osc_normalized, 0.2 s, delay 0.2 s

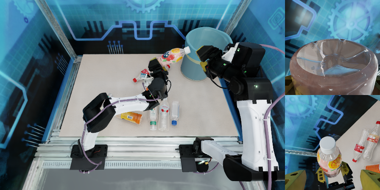R 307 -239 431, 85 38 -37, -13 -53 -84, 61. L 386 -77 324, 99 5 14, -15 54 83, 59. Camera -116 0 852, 50 0 -86, 0 -100 -1

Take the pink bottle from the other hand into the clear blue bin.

[0.127, 0.047, 0.018, -0.034, -0.011, 0.003, -0.29, 0.000, 0.002, 0.006, 0.000, 0.000, 0.000, 0.62]
